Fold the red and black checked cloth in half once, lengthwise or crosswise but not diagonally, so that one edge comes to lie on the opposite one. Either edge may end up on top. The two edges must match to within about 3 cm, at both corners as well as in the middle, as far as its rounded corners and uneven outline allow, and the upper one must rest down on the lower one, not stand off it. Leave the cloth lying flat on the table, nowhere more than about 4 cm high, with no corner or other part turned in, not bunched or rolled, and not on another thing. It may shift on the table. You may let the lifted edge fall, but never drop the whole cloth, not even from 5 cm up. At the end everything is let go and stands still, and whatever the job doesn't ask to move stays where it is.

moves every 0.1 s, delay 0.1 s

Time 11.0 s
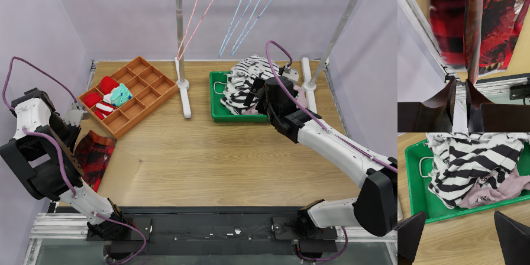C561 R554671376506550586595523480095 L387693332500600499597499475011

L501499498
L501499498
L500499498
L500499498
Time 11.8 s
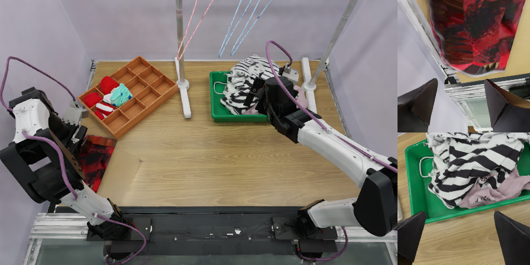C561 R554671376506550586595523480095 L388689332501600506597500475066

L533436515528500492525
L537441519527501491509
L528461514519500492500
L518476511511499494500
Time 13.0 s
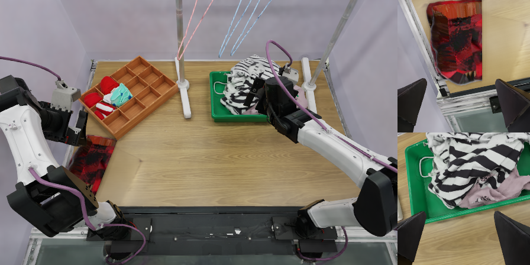C561 R554671376506550586595523480095 L400667337510592538597500475093

hold
hold
hold
hold
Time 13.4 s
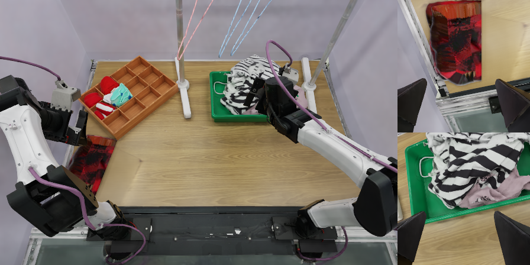C561 R554671376506550586595523480095 L400668337510592538597499475093

hold
hold
hold
hold
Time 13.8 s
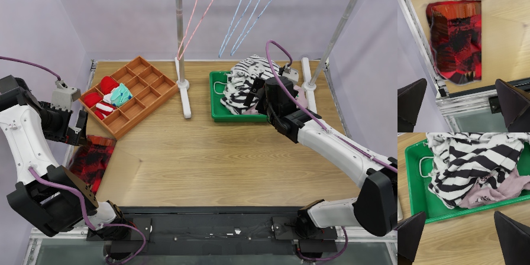C561 R554671376506550586595523480095 L400668337510592538597499475093

hold
hold
hold
hold
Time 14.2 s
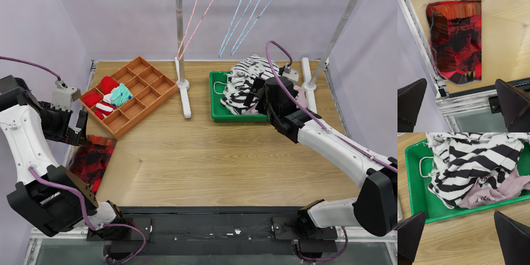C561 R554671376506550586595523480095 L400668337510592538597499475093

done
